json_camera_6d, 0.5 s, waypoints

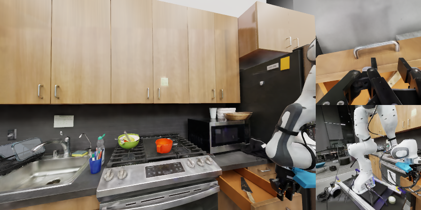R 633 461 498, 2 100 9, -100 2 0, 39. Camera 605, -1 -100 3
{"arm": {"position": [0.633, 0.461, 0.498], "rotation": [0.000, 0.094, -0.996, -1.000, 0.023, 0.003], "gripper": 0.039}}

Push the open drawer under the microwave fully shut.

{"arm": {"position": [0.656, 0.498, 0.461], "rotation": [0.212, 0.026, -0.977, -0.977, 0.011, -0.212], "gripper": 0.038}}
